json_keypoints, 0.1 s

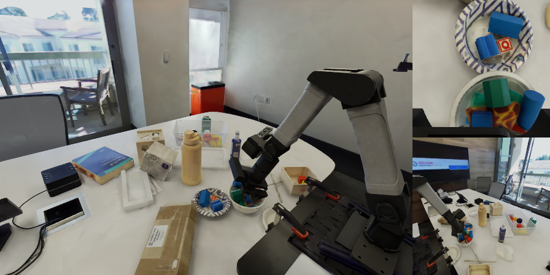R 354 7 84, 32 21 -92, 82 -55 17, 49. Camera 45 528 621, 66 -59 -46, -66 -75 3
{"arm": {"points": [315.2, -17.5, 195.1, 325.6, 26.0, 78.5, 382.5, -11.9, 90.1]}}

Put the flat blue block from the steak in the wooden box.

{"arm": {"points": [316.8, -17.7, 185.4, 326.7, 25.7, 68.7, 383.4, -12.6, 79.9]}}
